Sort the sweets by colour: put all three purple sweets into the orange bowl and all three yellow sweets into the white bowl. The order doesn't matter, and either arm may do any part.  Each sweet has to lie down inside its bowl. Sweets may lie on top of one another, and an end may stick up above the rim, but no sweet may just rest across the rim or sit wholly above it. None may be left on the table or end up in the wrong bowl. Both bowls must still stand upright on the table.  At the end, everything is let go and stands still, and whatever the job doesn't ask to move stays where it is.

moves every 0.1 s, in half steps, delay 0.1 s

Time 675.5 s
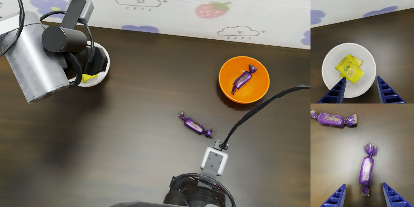C570 R527713281517585550595501467055e561660206 L463690343514587548596500473047e403616273

R504508508
R507508510
R507508510e513500519
R505508510e515500523
R504506508
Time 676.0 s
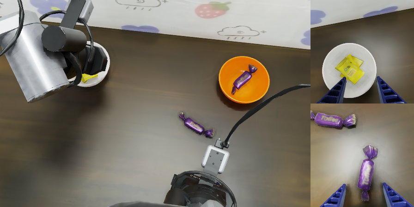C570 R528715283517585550594501467055e562660207 L463690343514587548596500473047e403616273

R504508506500502498500
R504508508
R503508510
R505508510e515498517
R504506508e517498519
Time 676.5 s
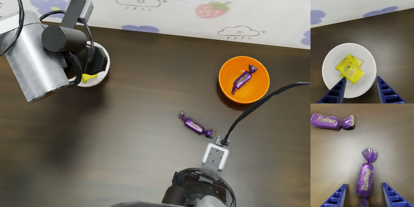C570 R528717284518585550594500466055e563660209 L463690343514587548596500473047e403616273

R504506508
R502506506
R502506504
R502504502
R502506502
